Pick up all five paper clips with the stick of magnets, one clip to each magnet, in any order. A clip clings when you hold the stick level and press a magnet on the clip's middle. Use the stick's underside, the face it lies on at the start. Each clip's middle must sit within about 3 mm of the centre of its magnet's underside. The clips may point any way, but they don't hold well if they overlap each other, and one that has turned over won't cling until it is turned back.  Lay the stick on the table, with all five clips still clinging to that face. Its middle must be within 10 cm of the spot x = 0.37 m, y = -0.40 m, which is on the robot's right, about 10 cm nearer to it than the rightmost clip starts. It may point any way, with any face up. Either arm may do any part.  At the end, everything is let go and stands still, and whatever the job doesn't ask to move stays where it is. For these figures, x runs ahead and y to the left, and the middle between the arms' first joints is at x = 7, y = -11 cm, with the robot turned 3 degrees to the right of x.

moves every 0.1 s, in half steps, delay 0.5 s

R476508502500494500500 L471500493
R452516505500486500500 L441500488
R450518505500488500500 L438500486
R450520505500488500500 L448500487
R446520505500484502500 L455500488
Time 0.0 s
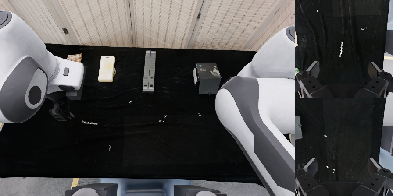C566 R565636299501600498499498400085e562549183 L441633305502600501498501400085e436549186

R430524507500482502500 L443500487
R430526507500482500500 L442500485
R436524508500482500500 L450500487
R432524507500480500500 L448500487
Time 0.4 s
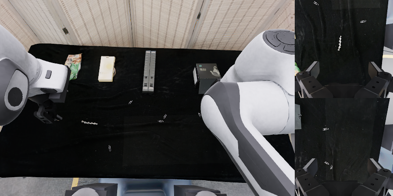C566 R557639300501600498508498400085e563548184 L431633303502600501498501400085e437550184

R450518507500488500500 L463500492
R452518507500488500500 L463500492
R444520507500484502500 L459500490
R426526507500480502500 L443498487
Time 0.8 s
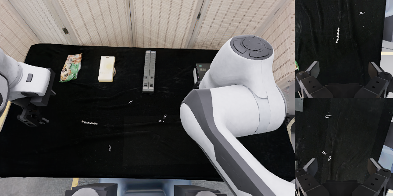C566 R543644301501600499522498403085e564546188 L419633300502600501498501400085e437551183

R448520505500486500500 L459498490
R454518506500488500500 L486500497
R444518507500484502500
R424528507500480502500
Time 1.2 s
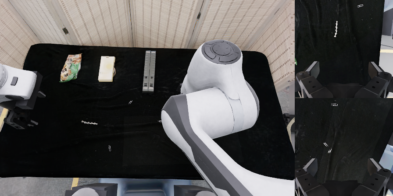C566 R532648302501600499533499406085e564545194 L411633298502600501498501400085e437551182

R448522505498488500500
R456518506498488500500
R446518507500484500500
R426530507500480500500
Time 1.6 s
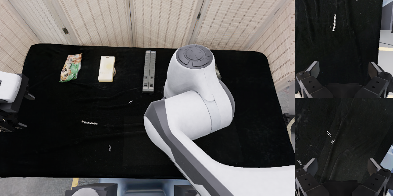C566 R520652303501600500544499410085e562543201 L406633297502600501498501400085e437551182

R448526505500488500500
R457520508500488500500
R448518507502484500500
R426528505500480500500
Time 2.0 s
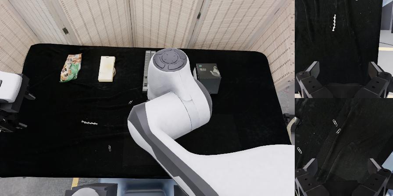C566 R509657304501600499554499416085e559542209 L406633297502600501498501400085e437551182

R448526507500488500500
R457522510500488500500
R448522507500484500500
R426530503500480500500
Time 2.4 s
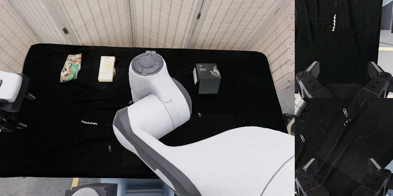C566 R498661304501600500563499423085e556542218 L406633297502600501498501400085e437551183

R448524507500486500500
R457522510500488500500
R450524507500484500500
R428534505500480500500
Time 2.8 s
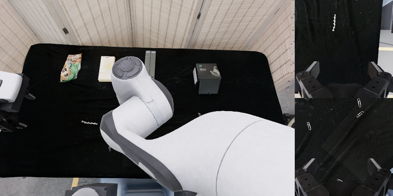C566 R486666305500600500572499430085e551543227 L406633297502600501498501400085e437551183

R448528505500488500500
R457524510500488500500
R451526509502484500500
R430536505500480500500
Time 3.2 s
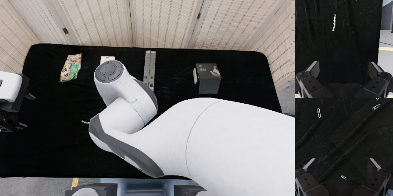C566 R475671306500600499579499439085e546545236 L406633297502600501498501400085e437551183

R450530505500488500500
R457524508500488500500
R453528509502484500500
R432542505500480500500
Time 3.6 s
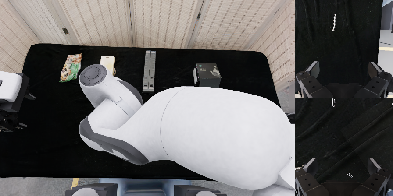C566 R465677307500600500586500449085e541549245 L406633297502600501498501400085e437551183

R450534505500486500500
R459528510500488500500
R457530508502484498500
R440546504500482498500
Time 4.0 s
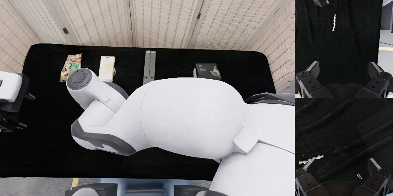C566 R454683308500600500591500459085e535555252 L406633297502600501498501400085e437551183

R454540504500486500500
R471528511500490500500
R479522508502494500500
R474528503500494500500
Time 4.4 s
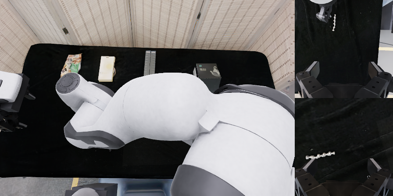C566 R444690309500600500595500469085e529561259 L406633297502600501498501400085e437551183

R476528502
R484518506500496500500
R488512505
R488512499500496498500
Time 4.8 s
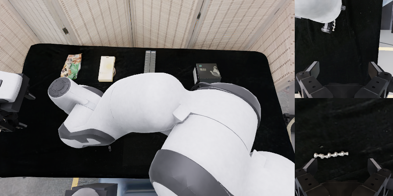C566 R436697309500600500597500477085e523568264 L406633297502600501498501400085e437551183

R488514501
R488512503
R490514505502498500500
R492510503
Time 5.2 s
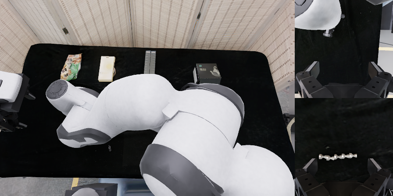C566 R433701309500600500598500480085e520572266 L406633297502600501498501400085e437551183

R496506500
hold
hold
hold
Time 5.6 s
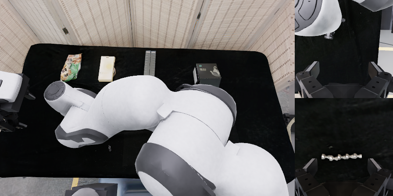C566 R431703310500600500598500481085e519574266 L406633297502600501498501400085e437551183

hold
R500506502
R502512502
R502516502
R502518500
R500510500
R498510500
R498512500
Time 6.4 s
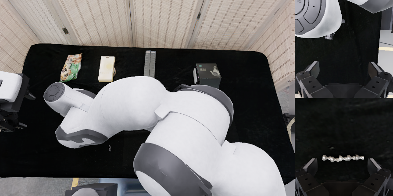C566 R431705310501600500598500482085e518576267 L406633297502600501498501400085e437551183

R500514500
R500514500
R498512502
R498508500
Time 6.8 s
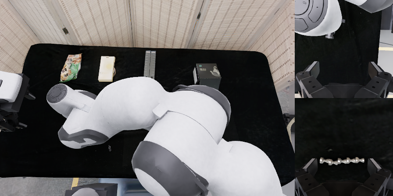C566 R431707310500600500598500482085e517577267 L406633297502600501498501400085e437551183

R498504500
hold
hold
hold
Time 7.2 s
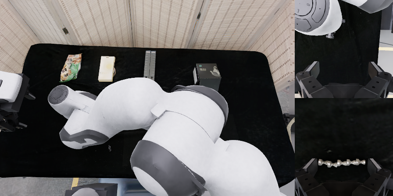C566 R431710310500600500598500482085e517578268 L406633297502600501498501400085e437551183

hold
R502500500500500500460
R502500500500500500460
R500500500500500500460
R500500500498500500460
R500500500498500500460
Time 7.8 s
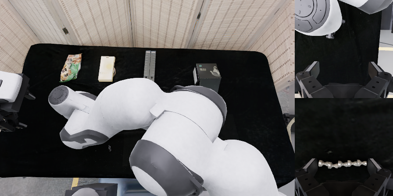C566 R431710310500600500598500482085e516578268 L406633297502600501498501400085e437551183

R498500500500500500460
R503478494500496500490
R507456491500494500490
R534452475500488500490
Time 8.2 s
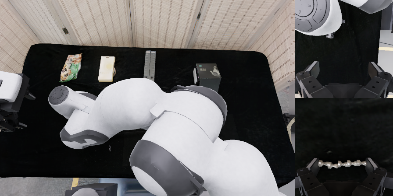C566 R431710310501600500598500482077e516578268 L406633297502600501498501400085e437551183

R552464461498484500490
R550486459498486502490
R547494463498486502490
R550494461500484500490
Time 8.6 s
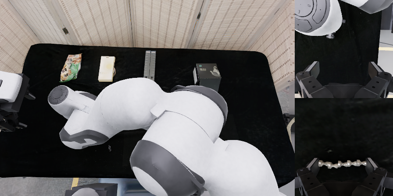C566 R431707309500600501599500484077e518576267 L406633297502600501498501400085e437551183

R559498450500482500490
R537496468500488502490
R537500472500490502490
R545502469500486500490
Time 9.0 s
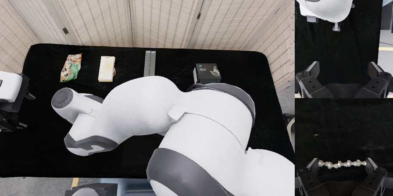C566 R440702302500600500600500495077e524567263 L406633297502600501498501400085e437551183

R558504454500482500490
R541500468500488500490
R528500479500492502490
R526504481500492500490
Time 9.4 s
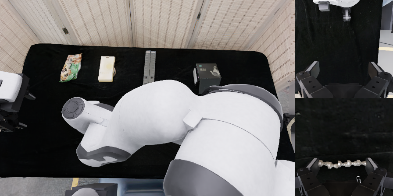C566 R449701295500600500600500505077e529561259 L406633297502600501498501400085e437551183

R530506477500492500490
R524502482502492500490
R517500488502494502490
R517500490500496502490
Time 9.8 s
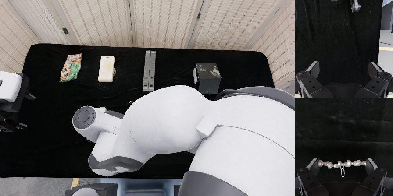C566 R457702288500600500599500515077e532558256 L406633297502600501498501400085e437551183

R515502490500496500490
R513502493
R511500491500496500490
R513500491
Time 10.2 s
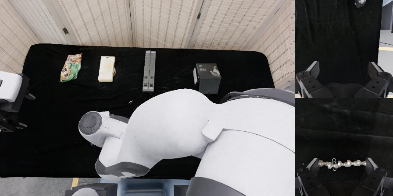C566 R462703284500600500598500520077e534556255 L406633297502600501498501400085e437551183

R510500495
R504500500
R500498500
hold
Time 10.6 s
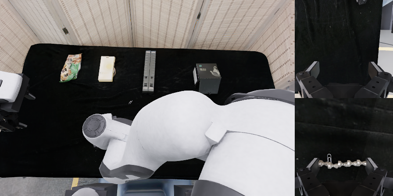C566 R465704282500600500597500522077e535555254 L406633297502600501498501400085e437551183

hold
hold
hold
R504504502
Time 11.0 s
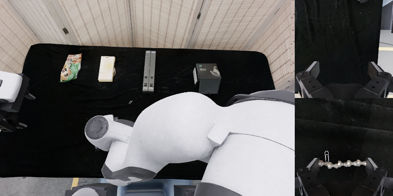C566 R466704281500600500597500523077e535555254 L406633297502600501498501400085e437551183

R504510502
R504512502
R500516502
R498516500
R496518500
R496518500
R496510502
R498508502
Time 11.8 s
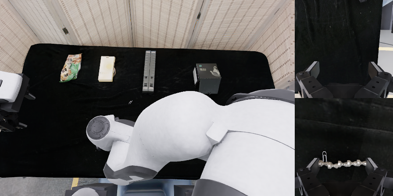C566 R467706282500600500597500523077e535556254 L406633297502600501498501400085e437551183

R498508502
R498510500
R498508500
R498506502
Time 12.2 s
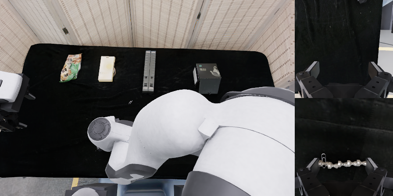C566 R466709281500600500597500523077e533557256 L406633297502600501498501400085e437551183

R498506502
R498508500
R500500500
hold
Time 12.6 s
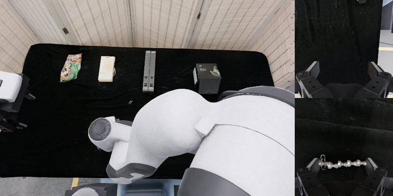C566 R466710281500600500597500523077e533558257 L406633297502600501498501400085e437551183

hold
hold
R503480508500504500490
R505460514500508500490
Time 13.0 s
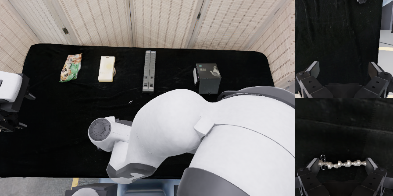C566 R466710282500600500597500523077e533557256 L406633297502600501498501400085e437551183

R512456539500518500490
R519470554500526500490
R515490547498520500490
R513496549500518500490
R511498553500524500490
R514498557500522500490
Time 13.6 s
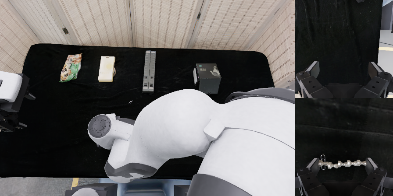C566 R467703285500600501599500516077e535556255 L406633297502600501498501400085e437551183

R518502559498522500490
R516504559500526500490
R514502557500522500490
R514506559500522500490
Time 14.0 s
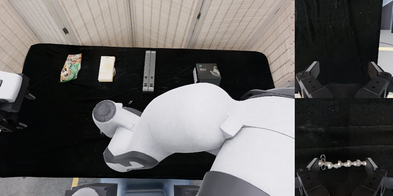C566 R471701296500600501600500499077e538555255 L406633297502600501498501400085e437551183

R514506559500526500490
R514504557500522498490
R516506557500522498490
R513506555500524500490
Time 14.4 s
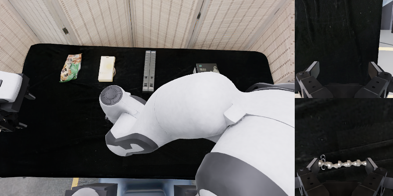C566 R475701309500600500598500482077e539557259 L406633297502600501498501400085e437551183

R514508557500520500490
R507506531498510500490
R502504522500510500490
R504504522500512500490
